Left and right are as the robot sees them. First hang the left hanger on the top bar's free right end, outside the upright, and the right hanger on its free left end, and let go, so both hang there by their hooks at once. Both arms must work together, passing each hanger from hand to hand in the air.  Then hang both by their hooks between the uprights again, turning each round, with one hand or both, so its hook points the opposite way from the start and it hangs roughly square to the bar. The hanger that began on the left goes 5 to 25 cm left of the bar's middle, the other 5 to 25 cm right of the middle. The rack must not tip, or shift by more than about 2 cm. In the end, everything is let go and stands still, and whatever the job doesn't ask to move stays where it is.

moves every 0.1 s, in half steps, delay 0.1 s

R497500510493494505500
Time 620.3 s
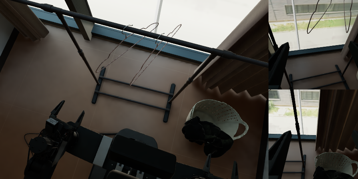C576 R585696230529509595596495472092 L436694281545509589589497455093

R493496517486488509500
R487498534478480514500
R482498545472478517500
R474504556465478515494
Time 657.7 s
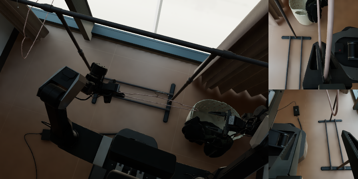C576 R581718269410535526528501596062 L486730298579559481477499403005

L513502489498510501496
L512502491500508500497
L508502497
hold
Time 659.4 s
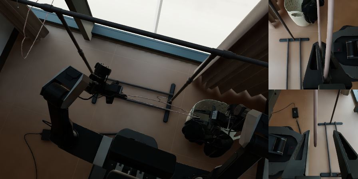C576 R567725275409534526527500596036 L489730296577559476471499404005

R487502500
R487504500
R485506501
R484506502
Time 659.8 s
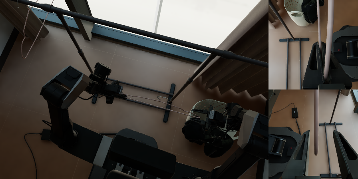C576 R565726276410534526527500596036 L489730296577559476471499404005

R487502500
R494500500499498503464
R497500499499500503464
R497502499498500501478
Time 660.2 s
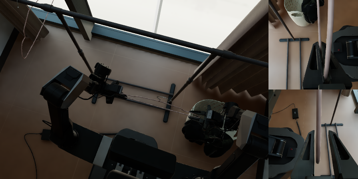C576 R563726275409533525527500596014 L489730296577559477472499404005

hold
hold
hold
hold
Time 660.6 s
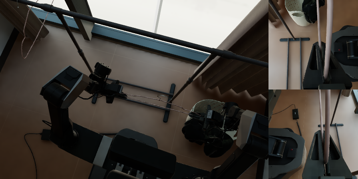C576 R563726276409533526527500596005 L489730297577559477472499404005

hold
hold
hold
L499498498499500498532
L499498498499500498532
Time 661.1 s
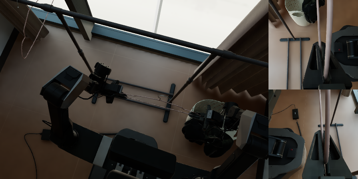C576 R563726276409533526527500596005 L489730296578558476471499404008

L499502503499498503522
L498502507
L499502504
hold
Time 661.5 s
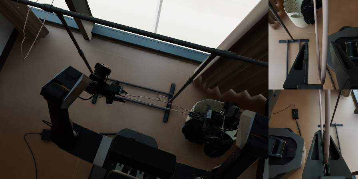C576 R562726276409533525527499596005 L489730295578558475471499404034

hold
L485490505500500500528
L472480510500500500528
R516504492496506495497 L458468519500498500516
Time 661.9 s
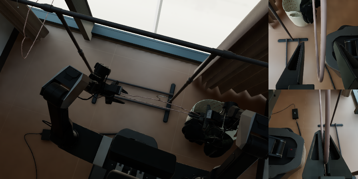C576 R562726276409533525527499596005 L488730295577558475470498405046

R532506484492512490497 L451456524
R552508473490518484497 L448454525502494499500
R561508467489522481497 L448456525502494499500
R566510465486526478497 L442466527501486497500
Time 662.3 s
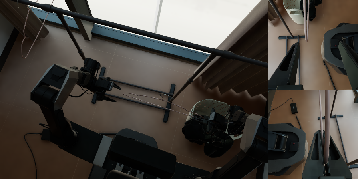C576 R569729272414542530535505594005 L478723298577559475470498404062

R566508465487526477497 L439474531501478497500
R564508466489526476497 L432484529500472500500
R564510466487526477497 L429488526500470500500
R566510465487526475497 L429490526500466500500
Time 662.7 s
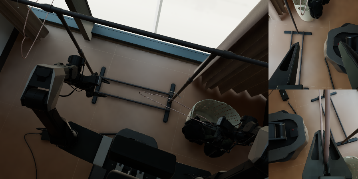C576 R582732265428558538552509585005 L465719304580559486484498401062

R566510465487528475497 L428490524500466500500
R565508464489530476497 L428490524502466499500
R565508464489530476497 L426490525502466499500
R566510465489530476497 L427492522502466499500
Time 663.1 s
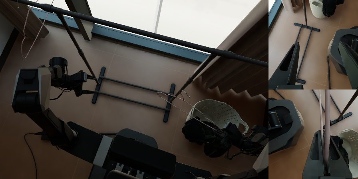C576 R595735257447573543569508572005 L451718309581559504506498400062

R565510468491532476497 L428492524502464499500
R564510472494534477497 L427492522502466499500
R565510479497534480497 L425490523502466499500
R564510494503536484497 L425490523502466499500
